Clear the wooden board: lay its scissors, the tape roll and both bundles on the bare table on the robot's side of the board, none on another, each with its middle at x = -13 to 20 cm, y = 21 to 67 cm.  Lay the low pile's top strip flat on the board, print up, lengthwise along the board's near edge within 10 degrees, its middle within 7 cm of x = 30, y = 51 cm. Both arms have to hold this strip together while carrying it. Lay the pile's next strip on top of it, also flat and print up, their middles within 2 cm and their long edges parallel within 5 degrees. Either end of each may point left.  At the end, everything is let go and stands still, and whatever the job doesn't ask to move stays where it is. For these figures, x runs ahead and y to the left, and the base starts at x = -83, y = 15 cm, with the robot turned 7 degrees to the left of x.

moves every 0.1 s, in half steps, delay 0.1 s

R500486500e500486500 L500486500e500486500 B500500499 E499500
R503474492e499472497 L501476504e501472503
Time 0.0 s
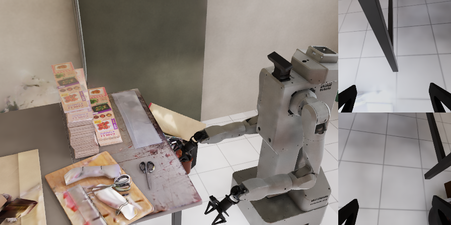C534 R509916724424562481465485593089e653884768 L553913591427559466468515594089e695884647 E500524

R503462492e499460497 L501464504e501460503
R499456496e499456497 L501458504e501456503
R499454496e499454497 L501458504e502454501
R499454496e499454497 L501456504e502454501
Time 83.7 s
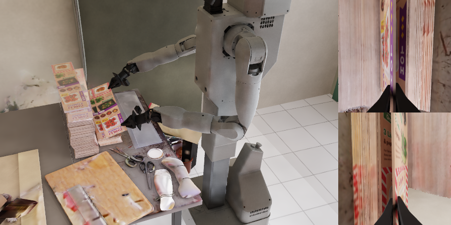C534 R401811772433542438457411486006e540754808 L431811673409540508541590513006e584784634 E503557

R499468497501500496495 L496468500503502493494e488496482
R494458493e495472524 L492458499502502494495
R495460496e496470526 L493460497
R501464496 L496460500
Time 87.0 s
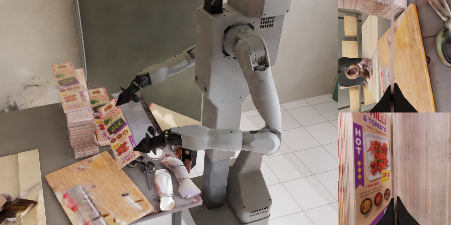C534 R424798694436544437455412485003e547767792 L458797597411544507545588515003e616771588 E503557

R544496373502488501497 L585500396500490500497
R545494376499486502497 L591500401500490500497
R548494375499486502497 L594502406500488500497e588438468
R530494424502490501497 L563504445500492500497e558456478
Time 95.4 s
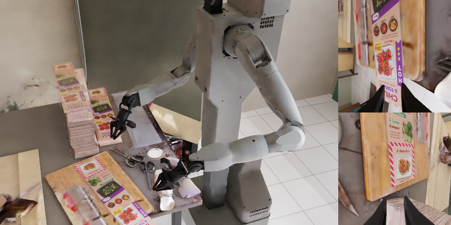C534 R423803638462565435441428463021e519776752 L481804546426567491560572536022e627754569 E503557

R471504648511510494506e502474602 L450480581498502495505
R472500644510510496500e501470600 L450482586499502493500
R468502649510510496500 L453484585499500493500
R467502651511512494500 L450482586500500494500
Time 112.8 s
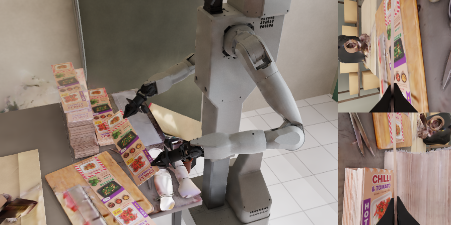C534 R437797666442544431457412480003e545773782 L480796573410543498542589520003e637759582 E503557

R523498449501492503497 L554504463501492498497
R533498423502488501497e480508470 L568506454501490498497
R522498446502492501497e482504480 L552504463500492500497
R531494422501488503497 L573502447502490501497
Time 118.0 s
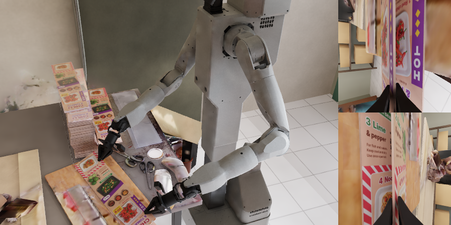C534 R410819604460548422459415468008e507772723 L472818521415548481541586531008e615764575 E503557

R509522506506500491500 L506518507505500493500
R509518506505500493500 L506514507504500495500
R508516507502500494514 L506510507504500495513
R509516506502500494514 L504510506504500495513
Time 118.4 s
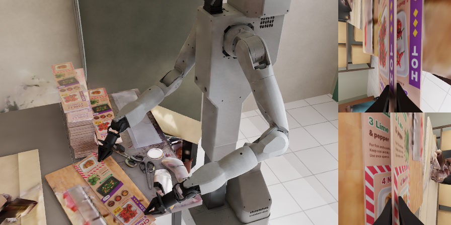C534 R410820605461551423457416466012e507772723 L472820522416551482543584533012e614764575 E503557

R505510504501502496509 L503506503501500498509
hold
R500496500
R500496500
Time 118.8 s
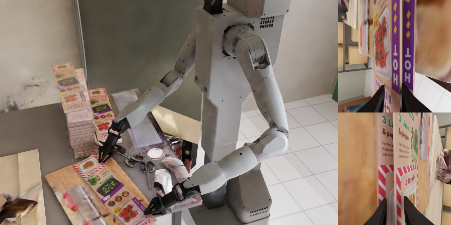C534 R411823606462553424455418465021e507772723 L472821522416551482544583533020e614764575 E503557

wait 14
R505496504501500498500 L505496504501500496500
R510496506502500494500 L510496508504500495500
R525498519508500490500 L522492520507502492500
R533494526510500487500 L531488525509502489500
R538464535506500491500 L541458527506500491500
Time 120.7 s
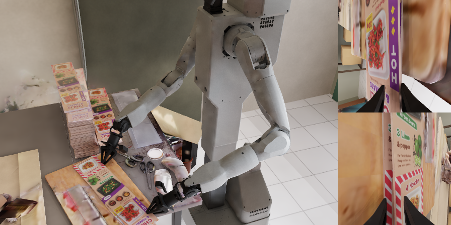C534 R417822607466558426450422462021e509773726 L476822527420558486550578537020e619762575 E503557

R537440541504500495500 L544432529502500494500
R541420542 L547416538
R541414542 L549416539
R544414539 L548418541
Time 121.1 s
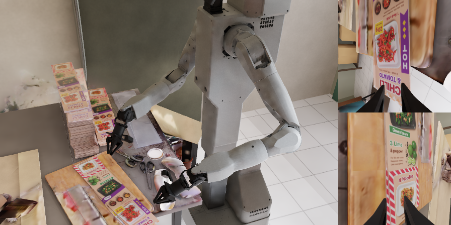C534 R425808614467560427448424460021e514776735 L485807532421559485551577539020e630757574 E503557

R544418539 L548422541
R532440528 L536442534
R520458521 L524462525
R508482512 L511482511
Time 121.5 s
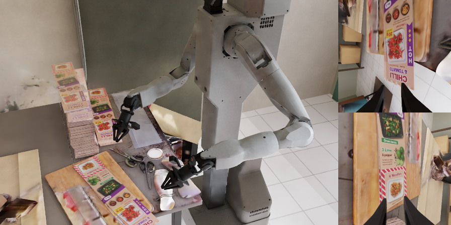C534 R432795619467560427449424461021e517777743 L492795537421560485551577538020e639752574 E503557

R501494507 L502490505
L501494503
L499494502
L499494502
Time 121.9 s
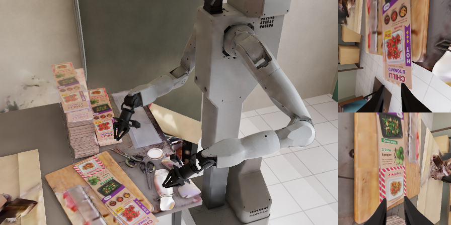C534 R432795619467560427449424461021e517777744 L493795538421560486551577538020e640751574 E503557

L500496500
L500496500
hold
hold
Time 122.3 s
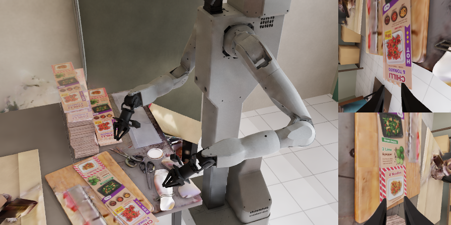C534 R432795619467560427449424461021e517777744 L492795539421560486551577538020e640751574 E503557

hold
hold
hold
hold
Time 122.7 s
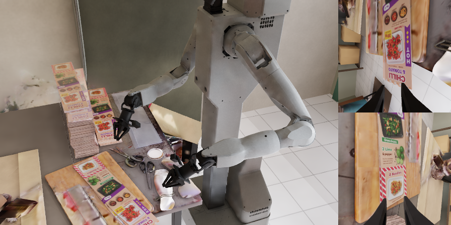C534 R432795620467560427449424460021e517777744 L493795538421560486551577538020e640751574 E503557

hold
hold
hold
hold
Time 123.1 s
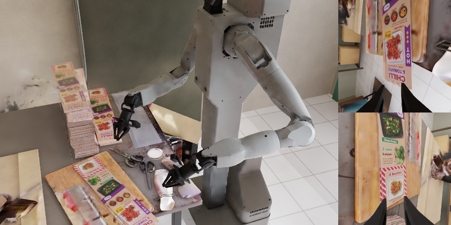C534 R432795620467560427449424461021e517777744 L493795538421560486551577538020e640751574 E503557

done
